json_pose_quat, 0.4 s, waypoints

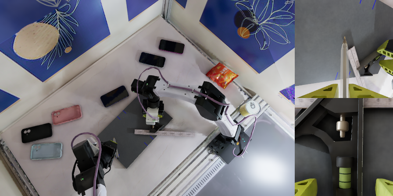R 327 -96 40, -31 28 -91, 69 72 -2, 49. L 323 137 156, 20 -53 -83, 37 -74 56, 7. Camera 195 58 999, 22 -20 -96, -66 -75 0
{"right": {"position": [0.327, -0.096, 0.040], "rotation": [0.203, -0.366, -0.905, -0.072], "gripper": 0.049}, "left": {"position": [0.323, 0.137, 0.156], "rotation": [0.292, 0.932, 0.212, 0.041], "gripper": 0.007}}

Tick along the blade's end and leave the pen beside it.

{"right": {"position": [0.329, -0.095, 0.046], "rotation": [0.196, -0.366, -0.907, -0.075], "gripper": 0.050}, "left": {"rotation": [0.291, 0.932, 0.211, 0.041], "gripper": 0.000}}
